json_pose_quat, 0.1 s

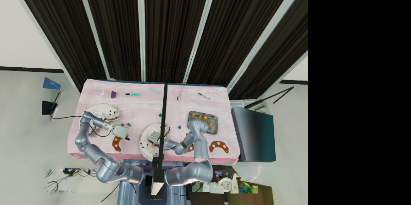R 265 7 53, -35 16 -92, 53 85 -5, 17, tips -18 97 114, -36 116 137, -40 79 98, -51 82 79, -68 78 74. L 290 246 121, -1 0 -100, -31 -95 0, 97, tips -8 64 138, 4 153 140, 15 78 86, 28 81 72, 46 79 68. Camera -146 24 1382, 51 0 -86, 4 -100 3
{"right": {"position": [0.265, 0.007, 0.053], "rotation": [0.196, -0.274, -0.941, -0.029], "gripper": 0.017, "thumb": [-0.018, 0.097, 0.114], "index": [-0.036, 0.116, 0.137], "middle": [-0.040, 0.079, 0.098], "ring": [-0.051, 0.082, 0.079], "little": [-0.068, 0.078, 0.074]}, "left": {"position": [0.290, 0.246, 0.121], "rotation": [0.001, -0.987, 0.158, 0.003], "gripper": 0.097, "thumb": [-0.008, 0.064, 0.138], "index": [0.004, 0.153, 0.140], "middle": [0.015, 0.078, 0.086], "ring": [0.028, 0.081, 0.072], "little": [0.046, 0.079, 0.068]}}

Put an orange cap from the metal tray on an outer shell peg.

{"right": {"position": [0.265, 0.007, 0.051], "rotation": [0.197, -0.273, -0.941, -0.029], "gripper": 0.030, "thumb": [-0.019, 0.097, 0.114], "index": [-0.036, 0.117, 0.137]}, "left": {"position": [0.289, 0.246, 0.121], "rotation": [0.000, -0.987, 0.158, 0.004], "gripper": 0.103, "thumb": [-0.008, 0.065, 0.137]}}
